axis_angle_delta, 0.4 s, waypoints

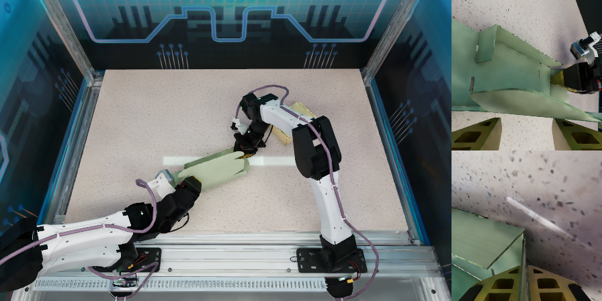R 345 -38 17, -28 40 -87, 32 -82 -47, 1. L 200 115 99, 79 -30 -53, 30 -57 77, 39. Camera -167 7 946, 50 0 -86, 0 -100 0

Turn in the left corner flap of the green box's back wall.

right position: 0.0 0.0 0.0; gripper: 0.0
left position: -1.8 1.4 -0.6; rotation: 0.83 0.22 0.52 3.2; gripper: 4.0
